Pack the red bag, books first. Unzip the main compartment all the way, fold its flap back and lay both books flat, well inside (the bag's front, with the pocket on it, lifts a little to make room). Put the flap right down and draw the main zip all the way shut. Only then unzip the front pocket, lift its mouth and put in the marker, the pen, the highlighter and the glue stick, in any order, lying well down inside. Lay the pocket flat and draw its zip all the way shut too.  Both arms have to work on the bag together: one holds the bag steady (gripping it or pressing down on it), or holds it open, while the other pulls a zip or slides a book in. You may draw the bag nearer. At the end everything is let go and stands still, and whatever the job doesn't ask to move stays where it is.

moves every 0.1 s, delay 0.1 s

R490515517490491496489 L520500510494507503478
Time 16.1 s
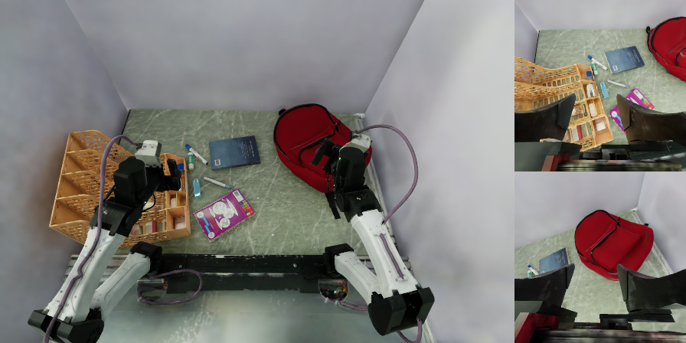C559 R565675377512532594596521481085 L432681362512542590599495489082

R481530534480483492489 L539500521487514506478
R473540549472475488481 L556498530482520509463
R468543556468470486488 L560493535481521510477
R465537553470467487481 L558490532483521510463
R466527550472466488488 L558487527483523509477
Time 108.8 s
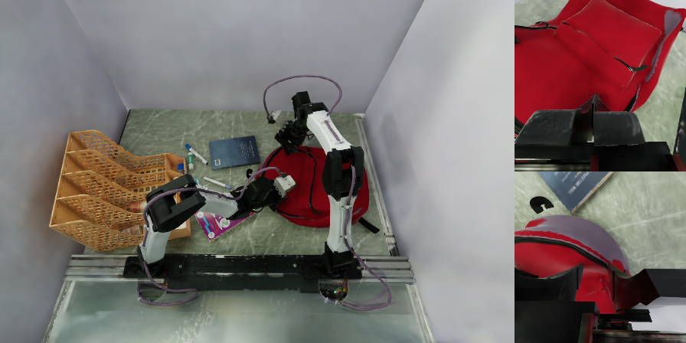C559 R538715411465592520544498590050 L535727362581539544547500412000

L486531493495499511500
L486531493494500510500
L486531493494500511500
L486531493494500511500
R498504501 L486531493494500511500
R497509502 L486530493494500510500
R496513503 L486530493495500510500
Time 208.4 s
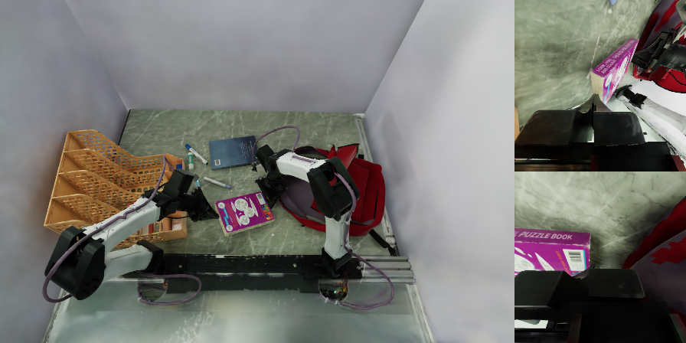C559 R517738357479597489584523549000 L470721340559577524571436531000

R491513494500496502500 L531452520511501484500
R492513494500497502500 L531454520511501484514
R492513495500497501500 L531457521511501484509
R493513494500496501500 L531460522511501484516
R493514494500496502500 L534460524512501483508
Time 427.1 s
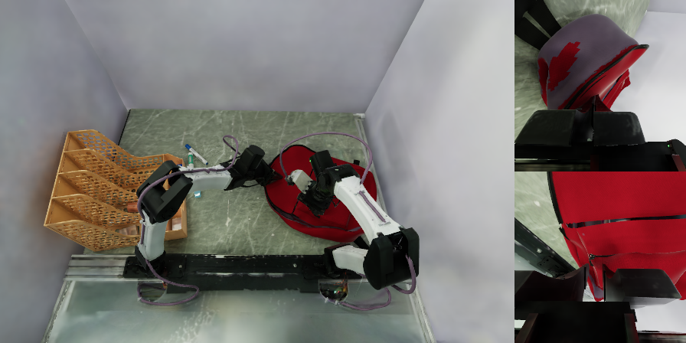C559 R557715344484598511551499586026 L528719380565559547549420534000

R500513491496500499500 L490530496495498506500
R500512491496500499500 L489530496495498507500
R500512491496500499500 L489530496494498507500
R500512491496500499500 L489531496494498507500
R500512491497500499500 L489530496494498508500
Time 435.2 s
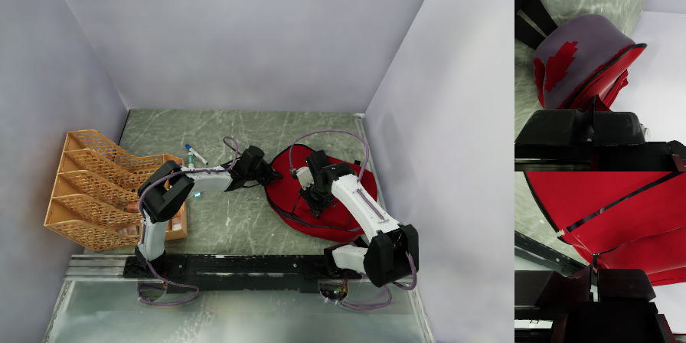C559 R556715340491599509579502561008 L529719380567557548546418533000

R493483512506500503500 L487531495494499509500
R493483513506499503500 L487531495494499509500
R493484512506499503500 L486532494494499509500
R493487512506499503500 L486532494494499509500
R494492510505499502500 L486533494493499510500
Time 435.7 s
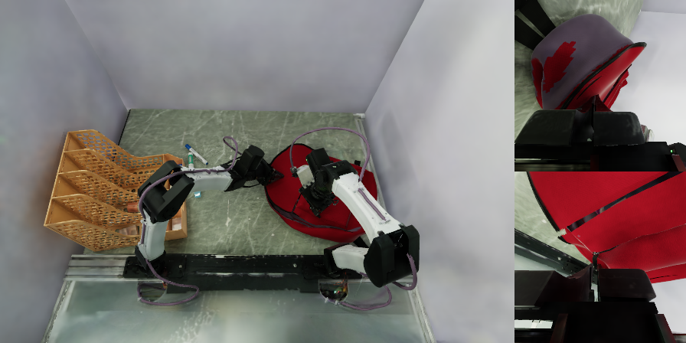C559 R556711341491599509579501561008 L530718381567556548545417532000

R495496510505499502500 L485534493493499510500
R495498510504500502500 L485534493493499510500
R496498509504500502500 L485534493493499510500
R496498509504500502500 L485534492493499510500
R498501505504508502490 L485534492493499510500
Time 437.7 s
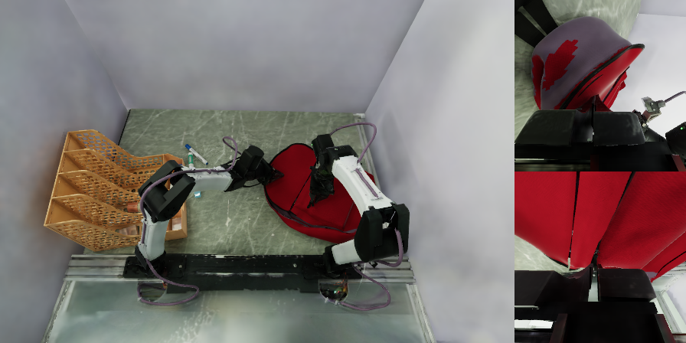C559 R556711355500599510597503476008 L530718382567555550545417532000

R514502530507513494493 L487530489492500510500
R513501528507510495493 L487530489492500510500
R513501527507509495493 L487530489492500510500
R513502527506509496493 L487530489492500510500
R513502527506509496493 L487530489492500510500
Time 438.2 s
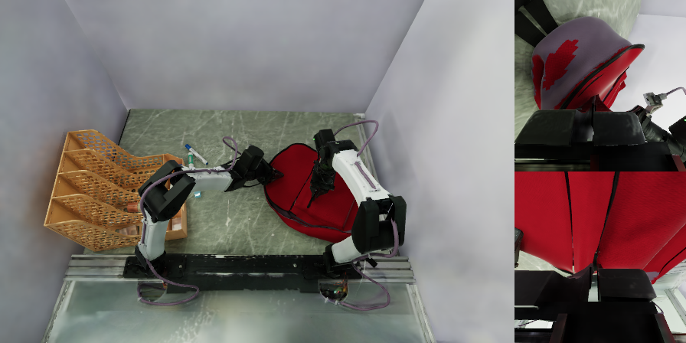C559 R558711359502599510594502467008 L530719382567555550545417532000

R512502527506508496493 L487530489492500510500
R511502524506507496493 L487530489492500510500
R510502521506505496493 L487530489492500510500
R509502518506504496493 L487530489492501510500
R509502517506503496493 L487530489492501510500
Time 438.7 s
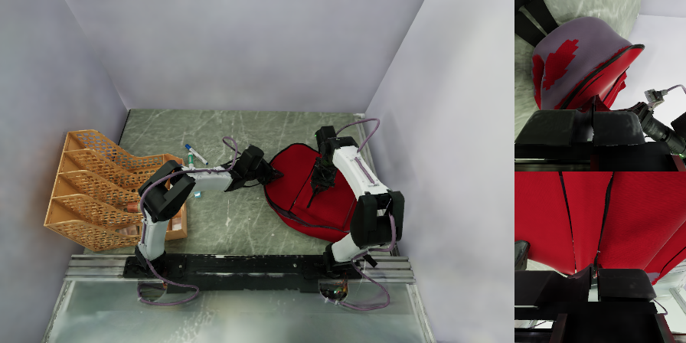C559 R559711361503599511593501463008 L529719382567555550545417532000

R509502516505503496493 L487530489492501510500
R509502515505503496493 L487530489492501510500
R508501514505502497493 L487530489492501510500
R506501510504502497493 L487530489492501510500
R504501506502501498493 L487530489492501510500
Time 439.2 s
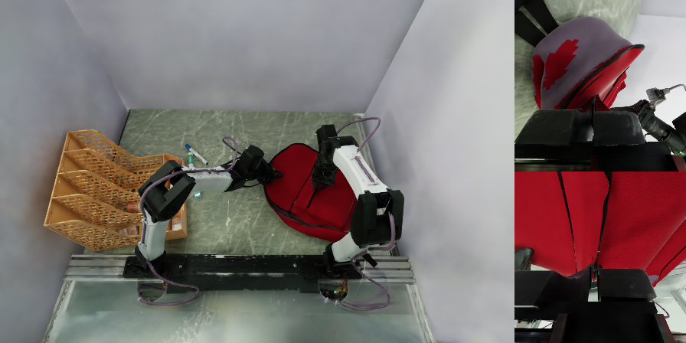C559 R560712365506599515592500461008 L529719382567555550545417532000

R502501502 L487530489492501510500
L487530489492501510500
R500500498 L487529489492501510500
R500500497 L487529489492501510500
R500500497 L487529489492501510500
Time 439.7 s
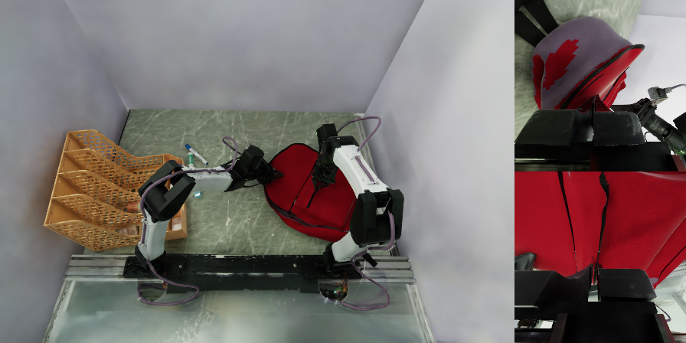C559 R561712366507598516592500460008 L529719382567555550545417532000

R503501507 L487530489492501510500
R507502517 L487529489492501510500
R511502527 L487529489492501510500
R513503531 L487529489492501509500
R513503532 L487529489492501509500
R512504531499497501493 L487529489492501509500
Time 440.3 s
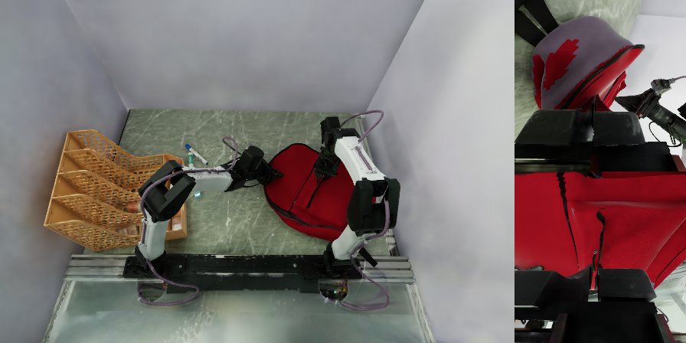C559 R566712376509598516590499457008 L529719382567555550545417532000

R507504521499496501493 L487529489492501509500
R505504517499496502493 L487529489492501509500
R503504513498496502493 L487528489492501509500
R503504513498496502493 L487528489492501509500
R502505512498496503493 L487528489492501509500
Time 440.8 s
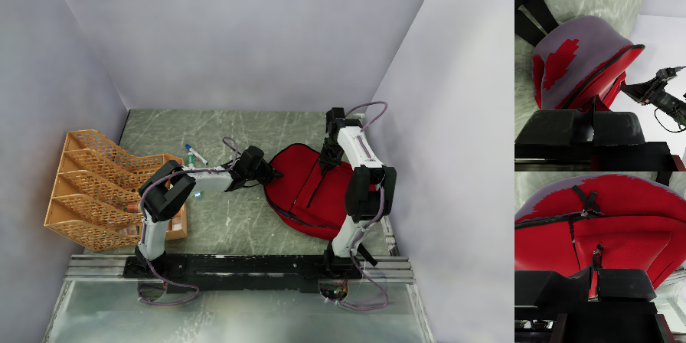C559 R570712386510598517591498458008 L529719382567556550545417533000

R501505509498496502493 L487528489493501509500
R502505508498497502493 L487528489493501509500
R502505507498498502493 L488528489493501509500
R504505506 L488528489492501509500
R505506505 L488527489492501509500
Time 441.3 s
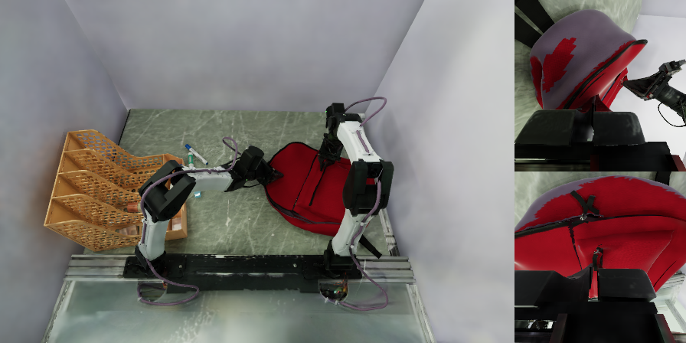C559 R570712390507598516592500460008 L529719382567555550545417533000

R506506507 L488527489492501509500
R506506507 L487528489492501509500
R506506506 L487527489492501509500
R507506504 L487527489493501509500
R507506503 L488527489493501509500
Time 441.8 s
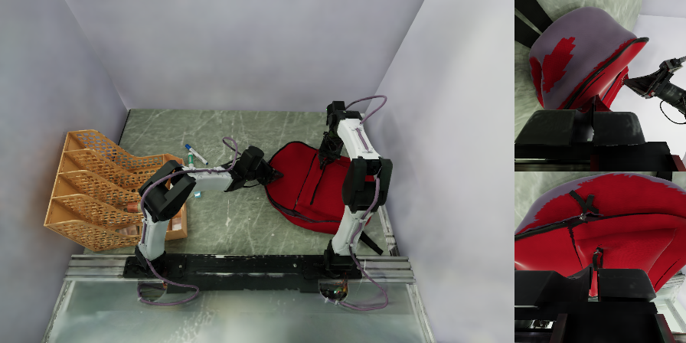C559 R569712391506599515592501460008 L529719382567556550545417533000

R507506503 L488527489493501509500
R507506503 L488527489493501509500
R506506502 L487527489493501509500
R506506503 L488527489493501509500
R506506503 L487527489493501509500
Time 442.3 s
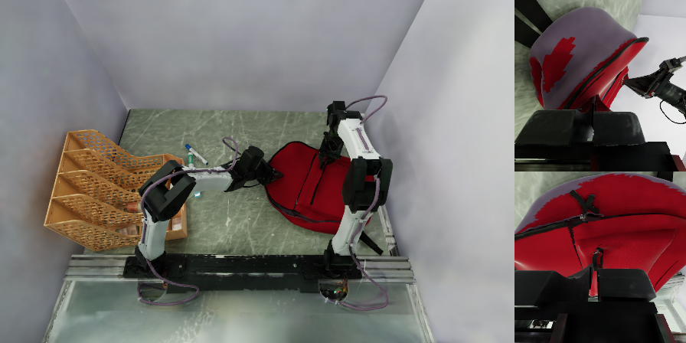C559 R570712391505599515592501461008 L529719382567556550545417533000

R503504502500500498508 L487527489493501509500
R500501503 L488527489493501509500
R502498506 L488527489493501509500
R504495510 L488527489493501509500
R506493514 L488527489493501509500
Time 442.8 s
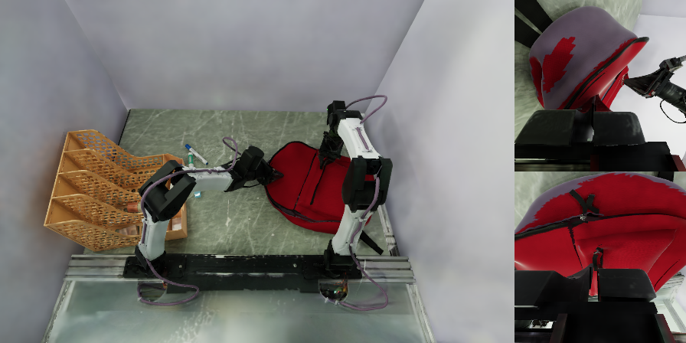C559 R570712392505599514592501461008 L529719382567555550545417533000

R508492516 L487527489493500509500
R510493515 L487527489493500509500
R513495513 L487526489493500509500
R515499512 L487527489492501510500
R515503512499500497500 L487526489493501510500
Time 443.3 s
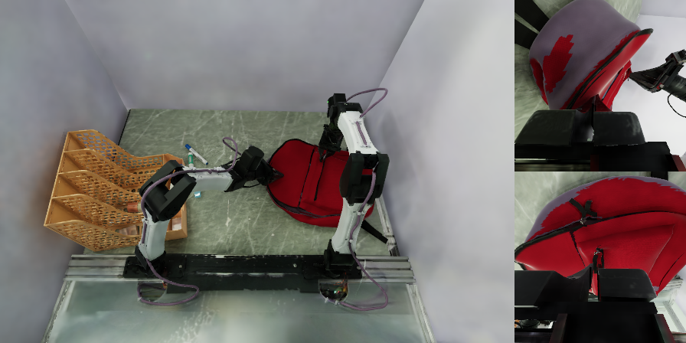C559 R570710399503599516592503461009 L529719382567555550545417533000

R514505508499500496500 L487526489493501509500
R514509507499500496500 L487526489493501509500
R513512505498501496500 L487526489493501509500
R513515506498501496500 L487526489493501509500
R513515505498501496500 L487526489493500509500
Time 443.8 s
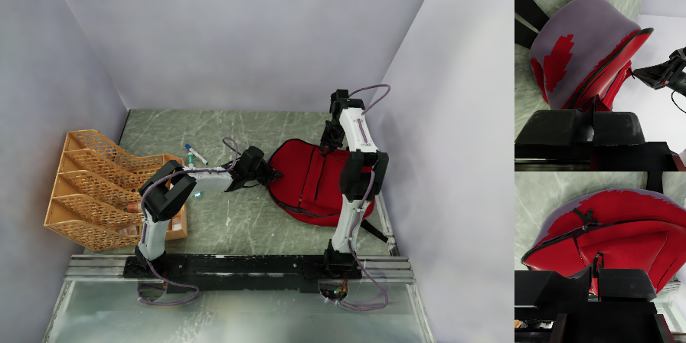C559 R572708403502598518592505461009 L529720382567555550545417533000

R512518504497500496500 L487526489493500509500
R512521504497500495500 L487526489493500509500
R512522505497500495500 L487526489493500509500
R511522503497501495500 L487526489493500509500
R511521502497501495500 L487526489493500509500
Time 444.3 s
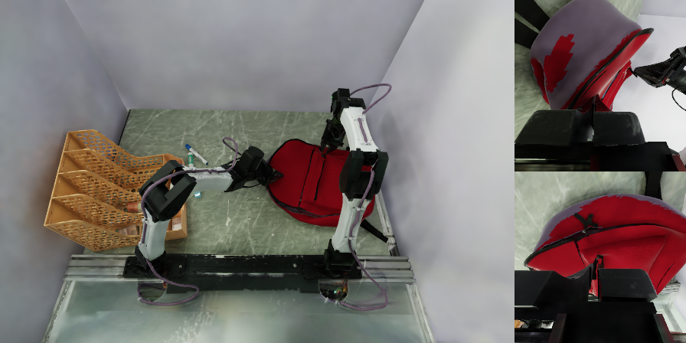C559 R572709404502598518592505462009 L529720382567556550545417533000

R511521502497501496500 L487525489493500509500
R511521502497501496500 L487525490493500509500
R511520502497501495500 L487525490493500509500
R511520501497501495500 L487526490493500509500
R511520501497501495500 L487525490493500509500
R511520501497501495500 L487525490493500509500
R505511501497495495509 L487525490493500509500
R500500501497490495500 L487525490493500509500
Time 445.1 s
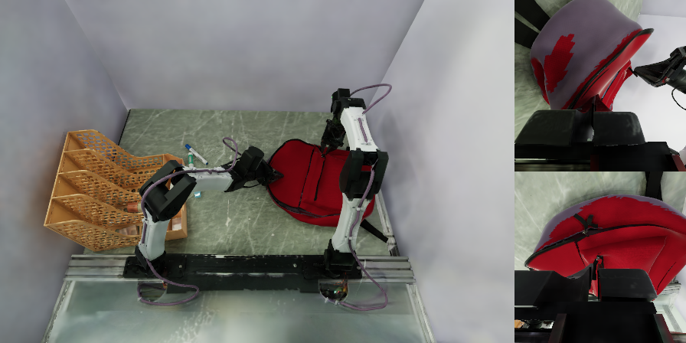C559 R572709404502598518592505462009 L529720382567556549545417533000

R500500503497485495500 L487525490493500509500
R496501500496482497500 L487525490493500509500
R495498494494485499500 L487525490493500509500
R494497487491489500500 L487525490493500509500
R494501486489493500500 L487525490493500509500
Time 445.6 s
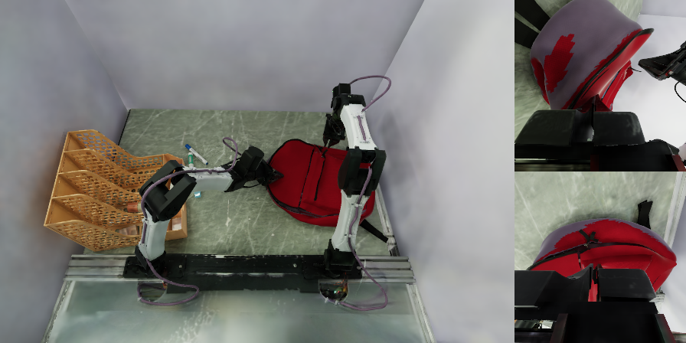C559 R576707414505596528597502475008 L529720382567556549545417533000

R494507483487495501500 L487525490493500509500
R493511476485497501500 L487525490493500509500
R493513474484497502500 L487525489493500509500
R493512473485498502500 L487525489493500509500
R494511476486498502500 L487525490493500509500
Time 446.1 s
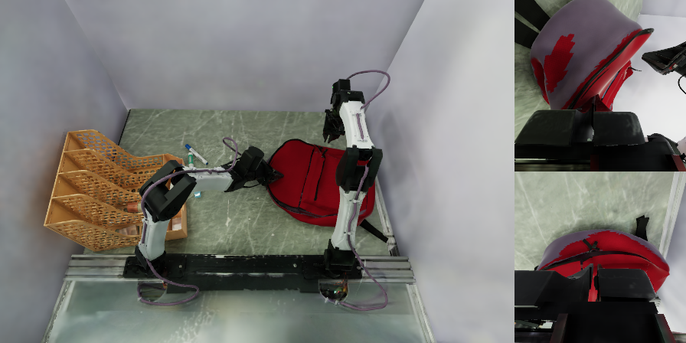C559 R576708418505596528597502477008 L529720382567556549545417533000

R493510474486498502500 L487525490493500509500
R493511474486498502500 L487525490493500509500
R492512473486497502500 L487525490493500509500
R492513473486497502500 L487525489493500509500
R492512473486498502500 L487525490493500509500
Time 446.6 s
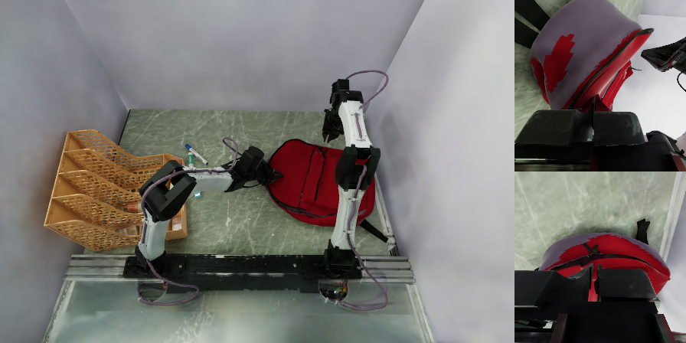C559 R576710419505596528597501477008 L529720382567556549545417533000

R492510473486498502500 L487525490493500509500
R492508473487498502500 L487525490493500509500
R492506472487498502500 L487525490493500509500
R492505471487498502500 L487526490493500509500
R492505471487498502500 L487526490493500509500
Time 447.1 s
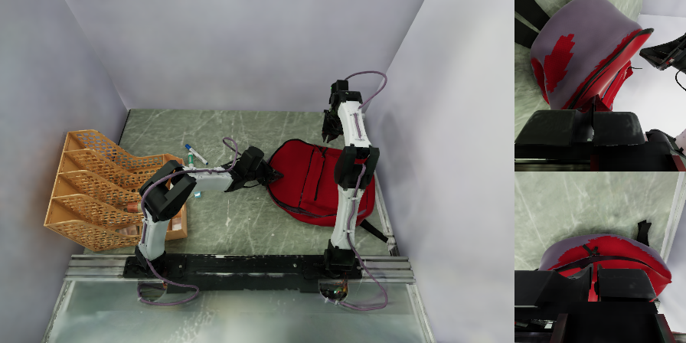C559 R576711419505596527597501478008 L529720382567556549545417533000

R493505472487498502500 L487526490493500509500
R495505474489499501500 L487525490493500509500
R497504479491499501500 L487525490493500509500
R498503484493499500500 L487525490493500509500
R498503487494500500500 L487525490493500509500
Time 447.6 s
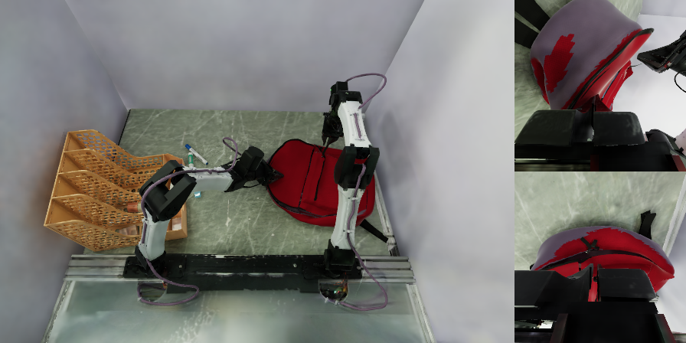C559 R575712415504598520598501478008 L529720382567556549545417533000

R498503490496500500500 L487525490493500509500
R499502492497500500500 L487525490493500509500
R499502493 L487525490493500509500
R499499496 L487525490493500509500
R499497498 L487525490493500509500
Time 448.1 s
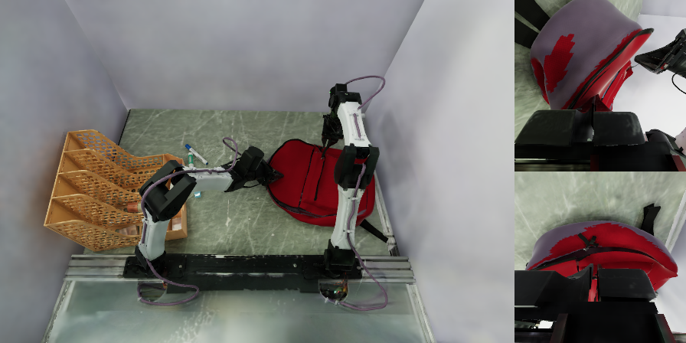C559 R575713413503599517598500478008 L529720382567556549545417533000

R499496499 L487525490493500509500
R499496500 L487526490493500509500
R499496501 L487525490493500509500
R499496501 L487525490493500509500
R499496501 L487525490493500509500
R499496501 L487526490493500509500
R499496501 L487525490493500509500
R499496501 L487525490493500509500
R499496501 L487525490493500509500
R499497501 L487525490493500509500
R499497501 L487525490493500509500
L487525490493500509500
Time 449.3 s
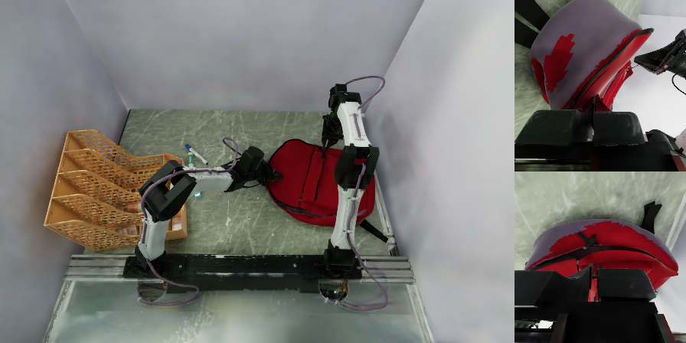C559 R575713413503599517598500479008 L529720382567556549545417533000

L487526490493500509500
L487525490493500509500
L487525490493500509500
R501500501500500500514 L487525490493500509500
R501500501500500500507 L487525490493500509500
L487525490493500509500
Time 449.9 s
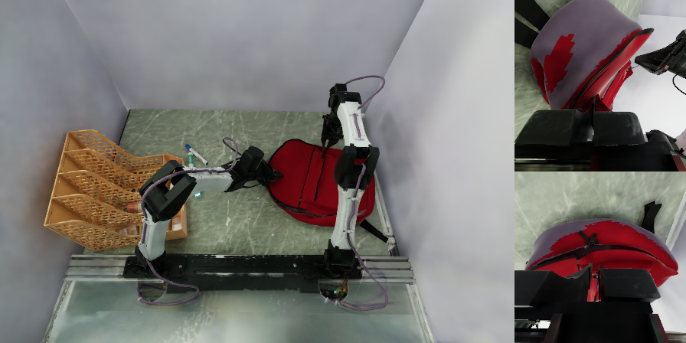C559 R575713412503599516598500479019 L529720382567556549545417533000

R501500502 L487525490493500509500
R501500503 L487525490493500509500
R501500503 L487525490493500509500
R501500503 L487525490493500509500
R501501502501500500507 L491516493493500509500
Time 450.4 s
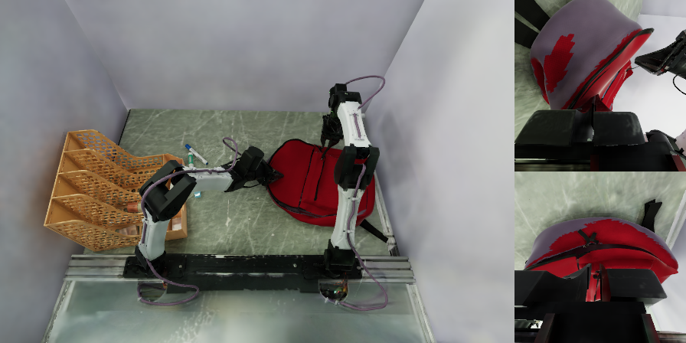C559 R575712412503599516598500479016 L529720382567556549545417533000

R501502502501500500507 L496506496493500509500
R500487500505500500506 L497493497493500509500
R499473498508500500500 L499479498494500508500
R493464489509499497494 L495467497496500506500
R487459482508498493494 L493453497498500504500
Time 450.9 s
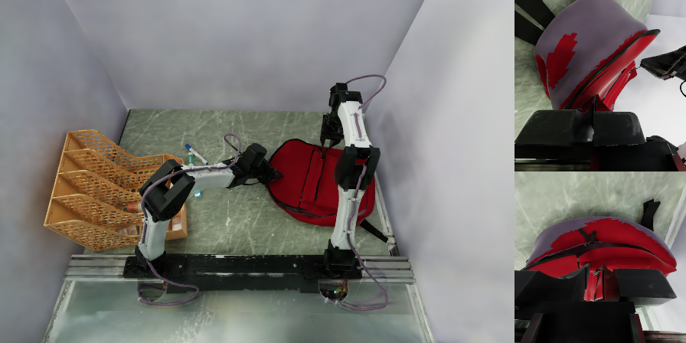C559 R574706410504598520598501479019 L529720381561566544553425540000

R475469469509495487486 L475442496504503509500
R467482462510493482490 L457432495509506515500
R470501457506494474487 L439424496514508520500
R478505467507496469495 L430416501518510521500
R490513477505500464500 L427416502520511521500
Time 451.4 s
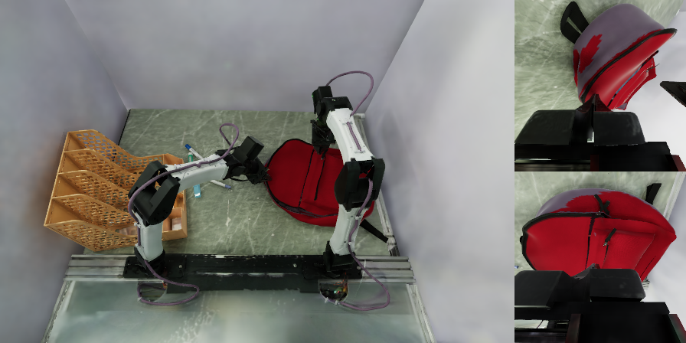C559 R559699393522594527598479494000 L509711377542581539575444535000

R499522477502503460500 L426423500520513522500
R504525473500504457500 L426440498515510526514
R505525470498504455500 L426453499511508529509
R509521478498505465500 L426468500507503532519
R514516486498505475500 L425479501504500534510
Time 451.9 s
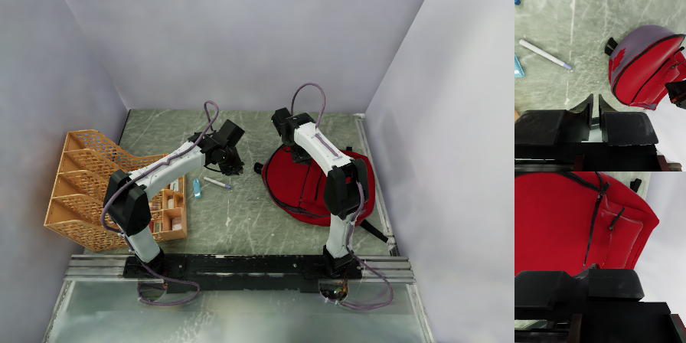C559 R552707384555579527582443497000 L481704374513591539595477523015

R519508493500505484500 L423486502502497536521
R520503496500504489500 L424490505502495537513
R517504497499503490500 L431501507502495534517
R516505496499503491500 L437510507503495532509
R514505496498502493500 L454527506506496520507
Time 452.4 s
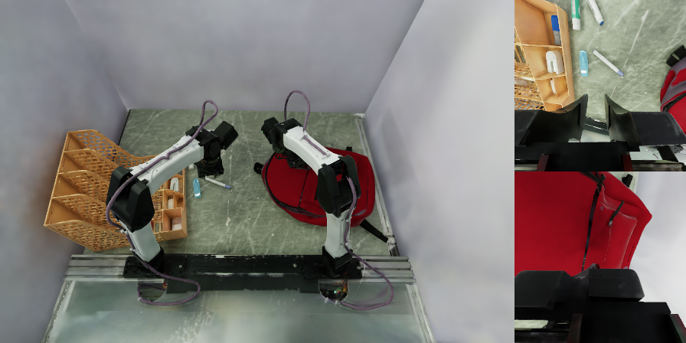C559 R554707384561574527578438494000 L457709372472591532595520525039

R510505498498502495500 L469543505507497511500
R505504500499501497500 L487529511510498502500
R501503501 L502507523515499496500
L512487532518499492500
R498500500 L512482529517499492500
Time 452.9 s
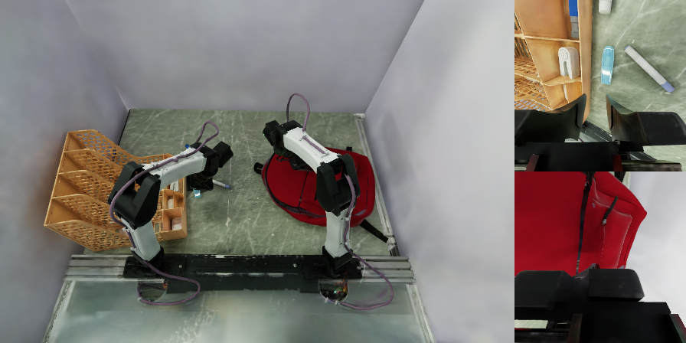C559 R557708383566571525574433494000 L447724367459587527591535523040

R498500500 L509482524514498493500
R498500500 L507482521513498494500
L506482518511498495500
L506483515510499495500
L505486510507499496500
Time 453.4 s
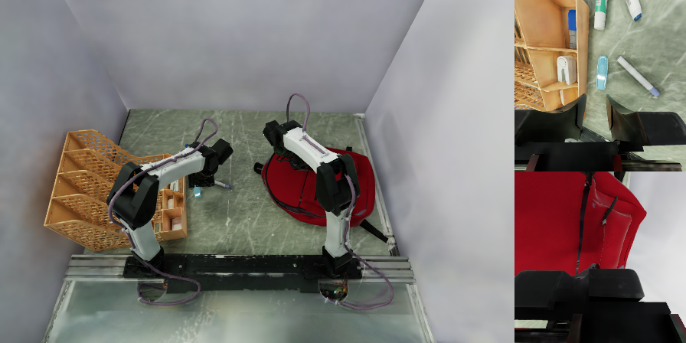C559 R557708383566571525574433494000 L448722371462586534592530527040

L504491507504499497500
L503496504
hold
L500502499
L499504497
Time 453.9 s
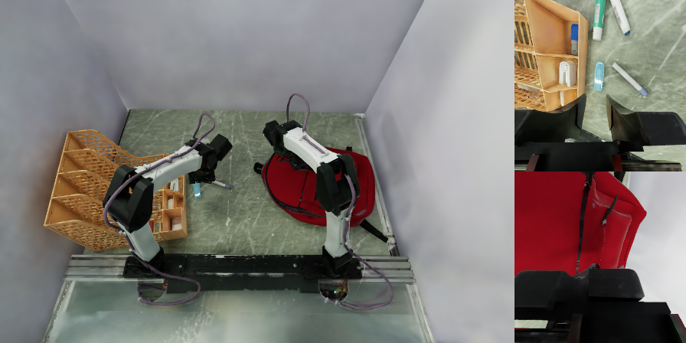C559 R557708383566571525574433494000 L449719374464585538592526528040

L499504497
L499504497
L499504497
L499504497
L499503497
L499503497
L500503497
L500503498
L500503499
L501502499
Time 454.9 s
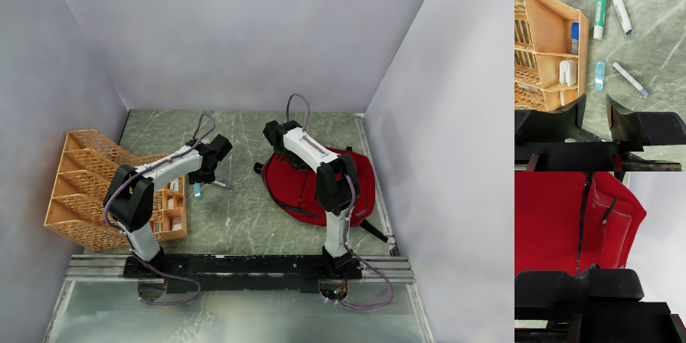C559 R557708383566571525574433494000 L449720373463586536592528528040

hold
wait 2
R504508500 L500511495
R509515500 L499522490500499500500
R513522500 L498531487
R515523502 L499534489
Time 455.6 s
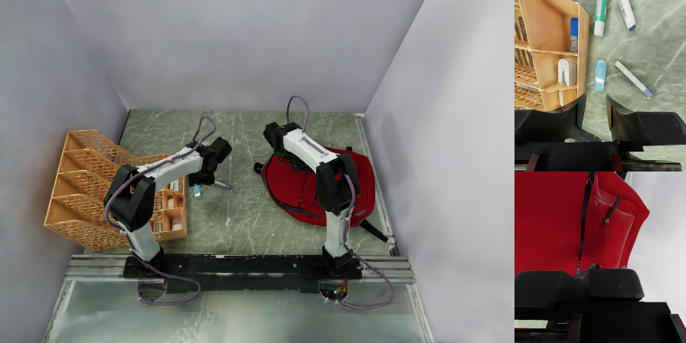C559 R559712382566571523574433494000 L447725370461586534591530529040

R514519505 L501528496503499498500
R513516507503498502500 L502525501504500498500
R513510508504498502500 L502524503504500498500
R513505508504498502500 L501524503503501498500
R512495509504498502500 L502517503503501499500
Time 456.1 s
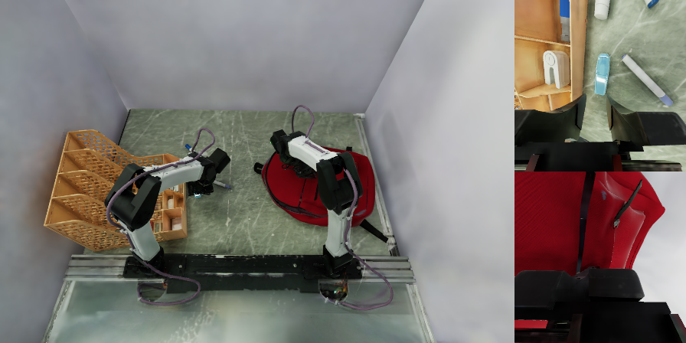C559 R565721382567571521574433495000 L446734368461586533591529530040

R511487509504498502500 L502510504503501499500
R509479510504498501500 L502504504503501499485
R510474510503498500500 L501502503502501499485
R511470512 L500502501501501500463
R512465516 L500502500501501500473
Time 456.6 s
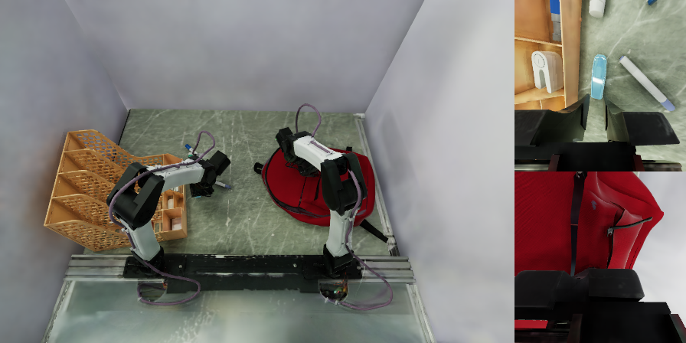C559 R567720384565573523575434494000 L446736369462586535591528530023

R512463518503500501500 L499502500501501500477
R513464518502502502500 L499502500501501500477
R511471518502506505500 L500502500500500500477
R509479518502508508500
R507489515500509509500
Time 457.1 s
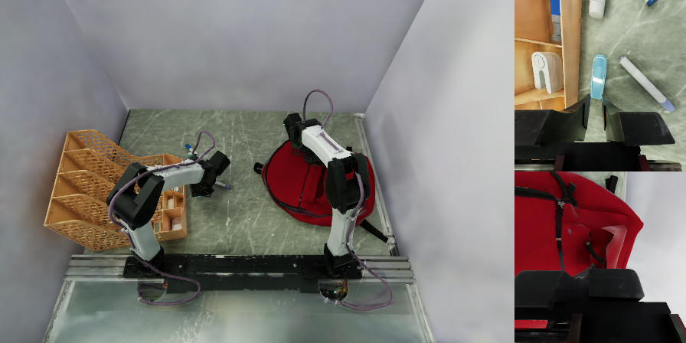C559 R572708393562575524579440485000 L446736369462585536591528530023

R504498508498507507500
R504500505498506505500
R503498505499506505500
R503496508500507505500
R504495510501507506500
